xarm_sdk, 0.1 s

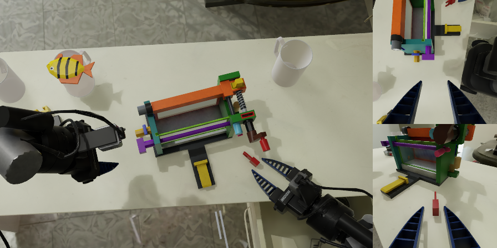R 349 -151 21, 63 74 -26, 76 -65 -1, 35. L 342 201 182, 15 -48 -87, -96 -29 0, 45. Camera 138 31 1125, 28 1 -96, 2 -100 0
right.set_servo_cartesian([348.6, -151.2, 21.0, -178.5, -75.0, 48.0])
right.set_gripper_position(292)
left.set_servo_cartesian([342.3, 201.2, 181.9, -179.7, -29.9, -73.0])
left.set_gripper_position(372)

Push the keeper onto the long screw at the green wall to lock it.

right.set_servo_cartesian([357.5, -144.1, 19.1, -178.3, -75.0, 47.5])
right.set_gripper_position(302)
left.set_servo_cartesian([342.3, 201.3, 181.9, -179.7, -29.8, -73.0])
left.set_gripper_position(377)
